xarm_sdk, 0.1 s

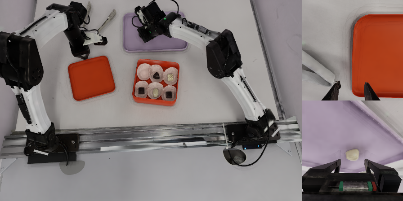R 495 8 34, 48 34 -81, -57 82 0, 51. L 377 280 62, 0 0 -100, -97 -23 0, 32. Camera -151 18 890, 34 -2 -94, -6 -100 0
right.set_servo_cartesian([495.4, 8.5, 33.8, 179.7, 36.1, -145.3])
right.set_gripper_position(484)
left.set_servo_cartesian([376.8, 279.6, 61.8, -179.9, 0.2, -76.7])
left.set_gripper_position(299)

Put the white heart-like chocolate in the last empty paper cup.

right.set_servo_cartesian([494.3, 7.5, 19.4, 180.0, 35.0, -145.1])
right.set_gripper_position(435)
left.set_servo_cartesian([376.5, 279.9, 61.6, -179.9, 0.2, -76.7])
left.set_gripper_position(297)
